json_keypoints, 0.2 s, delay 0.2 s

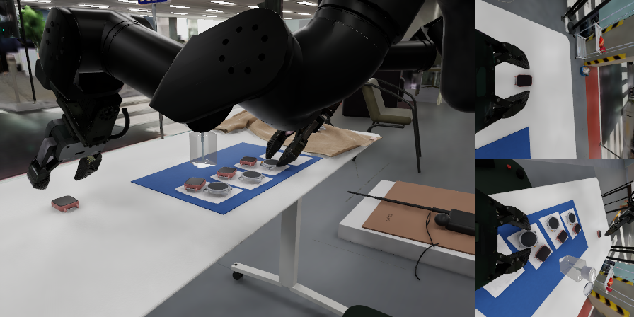R 388 -82 20, 33 56 -76, 87 -50 0, 52. L 598 360 50, 65 -3 -76, -5 -100 0, 60. Camera -59 667 306, 57 -76 -30, -80 -60 0
{"right": {"points": [348.6, -148.8, 111.7, 356.7, -63.7, 20.3, 418.9, -99.4, 20.6]}, "left": {"points": [520.4, 363.1, 141.2, 596.0, 319.8, 49.6, 600.0, 399.3, 49.9]}}

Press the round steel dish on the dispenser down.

{"right": {"points": [354.6, -143.0, 139.7, 378.4, -66.2, 48.1, 414.6, -89.3, 48.2]}, "left": {"points": [517.6, 361.4, 110.2, 592.0, 317.2, 17.9, 596.7, 397.2, 18.2]}}
